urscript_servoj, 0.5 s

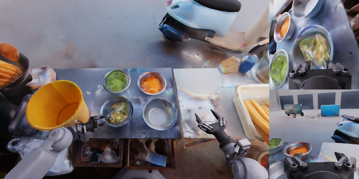R joints -97 62 71 133 41 -36 -27, 419 -339 274, 93 24 -28, 24 -97 -2, 90. L joints 85 -19 -36 -123 8 7 38, 422 223 132, 53 -46 -72, -77 10 -63, 37. Camera 153 1 974, 50 4 -86, 1 -100 -3
servoj([-1.6867, 1.0790, 1.2391, 2.3268, 0.7084, -0.6349, -0.4713]) # right
rq_move(0) # right
servoj([1.4875, -0.3268, -0.6271, -2.1551, 0.1351, 0.1144, 0.6673]) # left
rq_move(149) # left

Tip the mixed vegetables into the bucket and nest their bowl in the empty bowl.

servoj([1.2232, -0.1959, -0.3844, -2.1471, 0.3190, -0.0470, 0.8310]) # left
rq_move(152) # left
